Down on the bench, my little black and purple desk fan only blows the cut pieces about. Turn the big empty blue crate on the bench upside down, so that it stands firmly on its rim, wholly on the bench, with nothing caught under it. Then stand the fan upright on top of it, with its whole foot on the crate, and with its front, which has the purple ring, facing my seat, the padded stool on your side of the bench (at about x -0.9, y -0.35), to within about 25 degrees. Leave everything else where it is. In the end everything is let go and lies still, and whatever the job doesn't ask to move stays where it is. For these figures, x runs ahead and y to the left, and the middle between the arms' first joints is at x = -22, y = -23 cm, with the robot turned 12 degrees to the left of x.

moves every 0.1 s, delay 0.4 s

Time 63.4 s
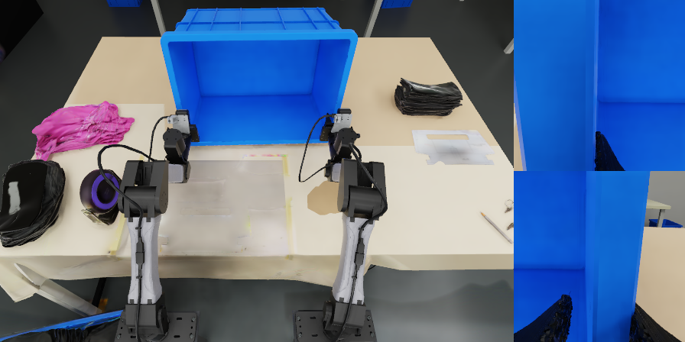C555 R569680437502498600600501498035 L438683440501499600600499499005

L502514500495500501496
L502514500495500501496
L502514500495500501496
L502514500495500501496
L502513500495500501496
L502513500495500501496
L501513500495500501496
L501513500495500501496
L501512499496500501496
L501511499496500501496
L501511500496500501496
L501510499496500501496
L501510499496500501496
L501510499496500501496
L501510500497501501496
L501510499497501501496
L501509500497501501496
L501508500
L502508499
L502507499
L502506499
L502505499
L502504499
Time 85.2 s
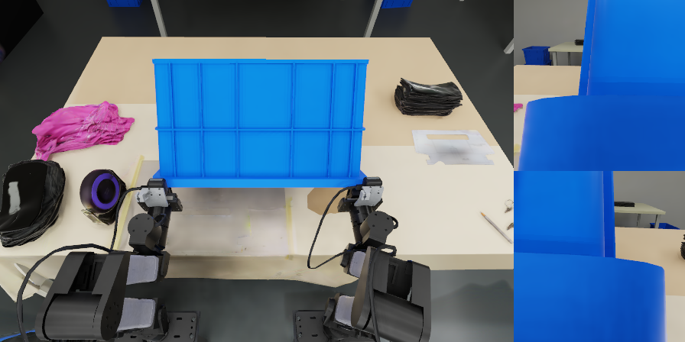C555 R568666362498496600600502502009 L438666362500494600600500500009

R492505493501484493511 L508472499513518501511
R489504492501483492505 L514471497513521502506
R485503491501481490500 L517474495512522503500
R485503489502481489500 L520476493511523504500
R483504488502480487500 L520478493511523505500
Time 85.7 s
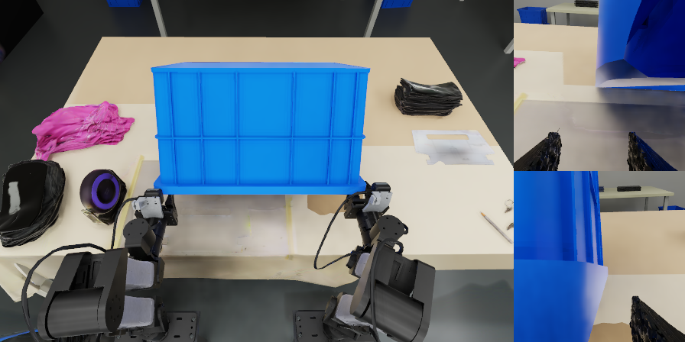C555 R572672358494503600599509506047 L433680358502511599600496498047

R483506489501480486500 L519480493510522506500
R481508489500478485500 L517482493510522508500
R480512489500477485500 L516489493509522509500
R481513490501475484500 L514493493509523510500
R481515491502475483500 L513501493508522511500
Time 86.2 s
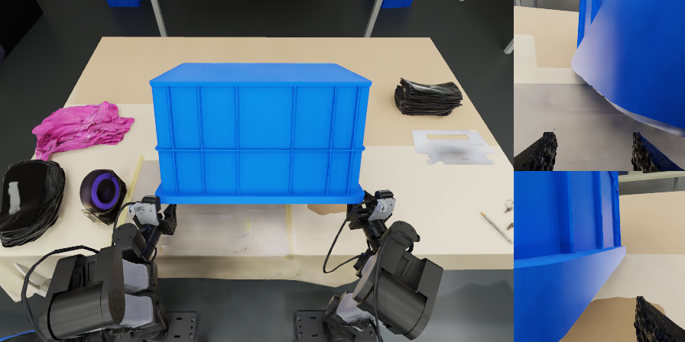C555 R572678354479510597597515519050 L435685353520517597598490482050

R482519492503475483500 L512506494508521512500
R482524492503476484500 L510507496509519513500
R482526493503477486500 L507506499510518513500
R483521495504478487500 L505502503513517513500
R483513498507478487500 L503499507514516512500
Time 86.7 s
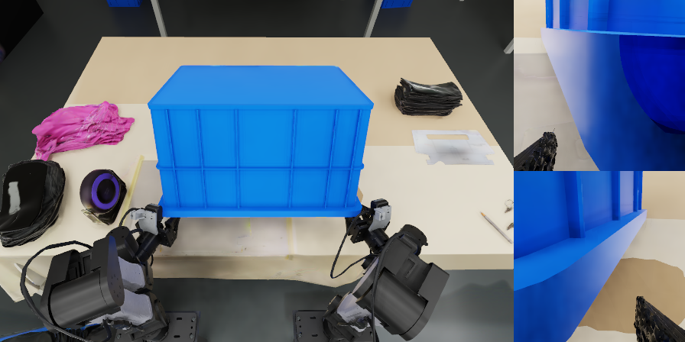C555 R571689348467523591594515530050 L438695348536527589593486466050

R484507501510479488500 L501495512516514512500
R485504503512480490500 L498492517518513512500
R485502505514480492500 L496491519519513511500
R486499506515480493500 L496495518516512508500
R487501505513482494500 L495499518512509507500
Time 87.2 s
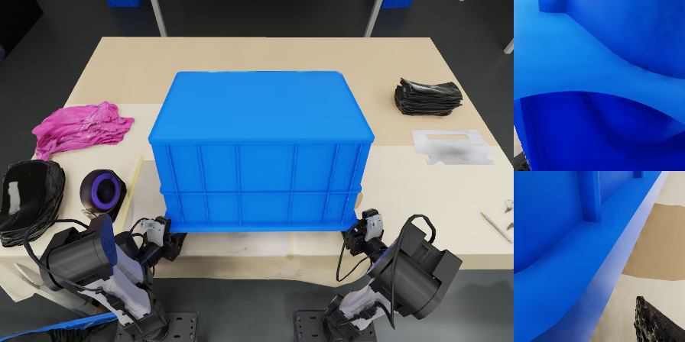C555 R570705343459539582591515539050 L442709341547539579588483456050

R487503504511484495500 L495503517508508504500
R490500501510486495500 L492501514504505502500
R493498498508488496500 L489501510501504501500
R500500500500500500500 L500500500500500500500
R500500500500500500500 L500500500
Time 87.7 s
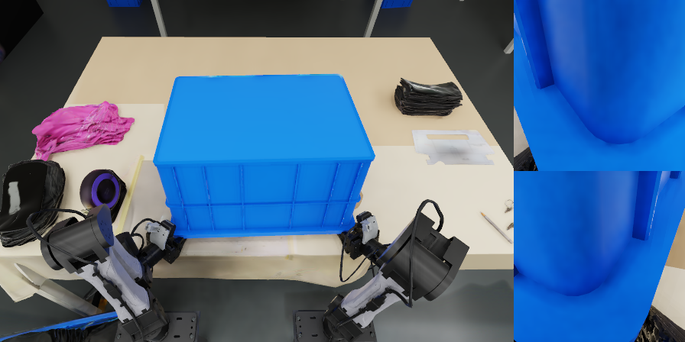C555 R569710342451541577586510549050 L443711341553535577583498444050

L499499502
R498500500 L497499504
R498500501 L497499504
R500501499503497495500 L495497503501499501500
R502502497504495492500 L493495501500499501500
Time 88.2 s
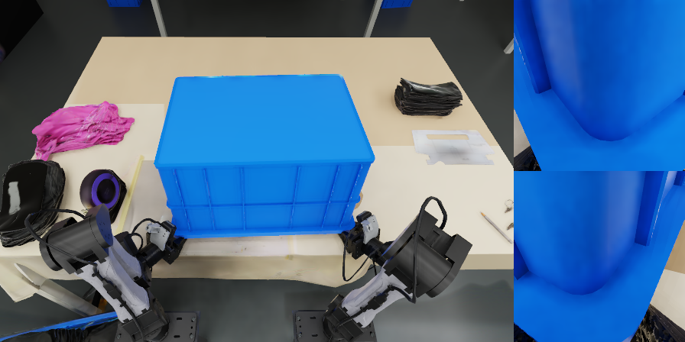C555 R569711342449541576585508552050 L443711341554535576581500442050

R504502495503494492500 L492495499499500502500
R505502494502494492500 L490495497498500502500
R504501493501493493500 L488495497499500503500
R504501492501493494500 L487496496499501503500
R502501491500492494500 L487497497499502504500
R499502489501491495500 L486497498499502505500
R498501488501491496500 L484496497499502505500
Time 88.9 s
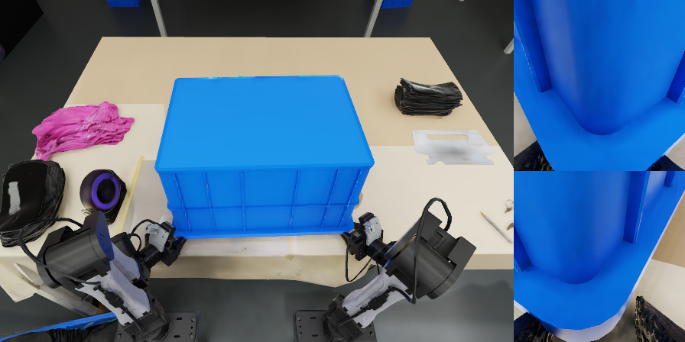C555 R572711341451543576585505552050 L442711338553539575582498443050

R499500487501491497500 L482495496499502506500
R499498487500490497500 L480493494499502507500
R500496486500490498500 L479490493499502507500
R498492486500490498500 L480485494499503508500
R497489486500490499500 L481481495500504508500
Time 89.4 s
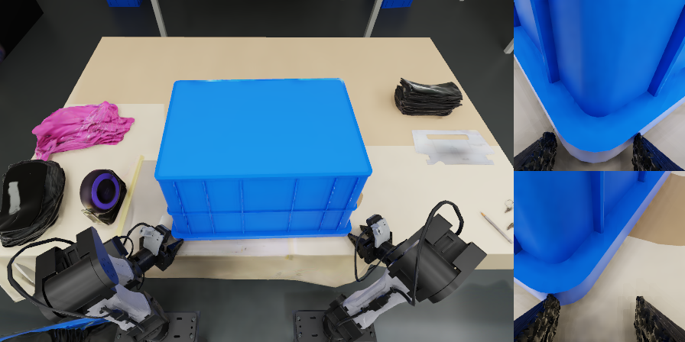C555 R578710338453549574585502552050 L439711334552544573582496443050

R491492490501491500500 L485481501503504508500
R488494495502491500500 L488482507507504507500
R486497498503492500500 L488482513511504507500
R488497500504492500500 L486482516512503508500
R490496502505493499500 L485482517513503508500
